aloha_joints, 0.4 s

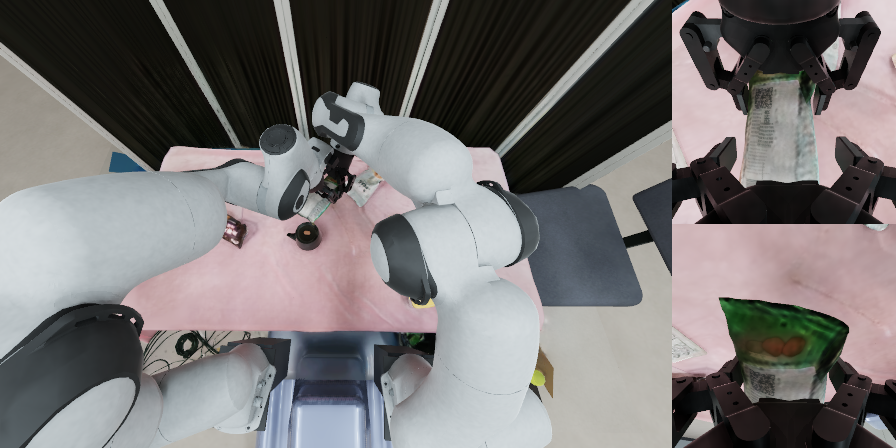R joints 15 41 3 -84 25 100 -4, 557 32 124, -48 31 -82, -54 -84 1, 73. L joints 22 5 -42 -138 -2 156 -30, 519 52 178, 22 -15 -97, -54 -84 1, 85. Camera 142 -28 851, 37 3 -93, 6 -100 -1
[0.383, 0.083, -0.729, -2.405, -0.032, 2.722, -0.525, 1.00, 0.267, 0.712, 0.044, -1.473, 0.435, 1.744, -0.076, 0.86]

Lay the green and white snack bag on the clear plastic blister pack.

[0.384, 0.088, -0.721, -2.391, -0.008, 2.694, -0.533, 1.00, 0.267, 0.712, 0.044, -1.474, 0.435, 1.745, -0.076, 0.86]
